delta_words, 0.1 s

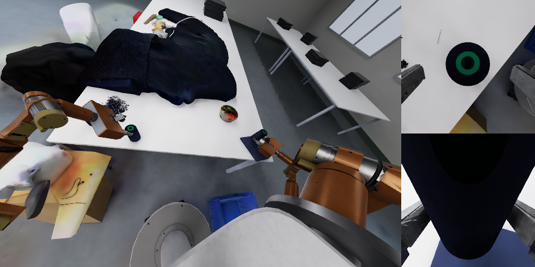R 599 599 383, -54 30 79, 82 0 57, 58. L -237 560 306, 39 87 31, 64 -1 -77, 84. Base. Head -29 64. Camera 703, 23 84 49, 96 -27 0

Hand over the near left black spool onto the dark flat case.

R right 1 down 25 tipaway 0 close 11 B500500500
